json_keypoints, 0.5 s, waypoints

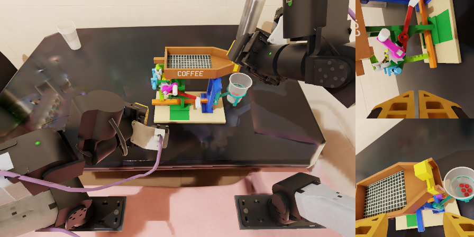R 286 -150 261, 79 22 -57, -12 -86 -50, 50. L 206 91 159, 78 -40 -48, -45 17 -87, 0. Camera -81 11 547, 57 -1 -82, -1 -100 0
{"right": {"points": [191.2, -176.2, 329.3, 290.4, -119.8, 278.4, 282.1, -179.3, 243.6]}, "left": {"points": [111.9, 139.1, 217.2, 201.1, 93.2, 150.5, 210.1, 89.7, 168.0]}}

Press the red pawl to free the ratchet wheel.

{"right": {"points": [191.2, -176.2, 329.3, 290.4, -119.5, 278.5, 282.0, -179.5, 243.4]}, "left": {"points": [130.9, 55.5, 188.1, 238.4, 27.6, 141.5, 244.9, 28.1, 160.4]}}
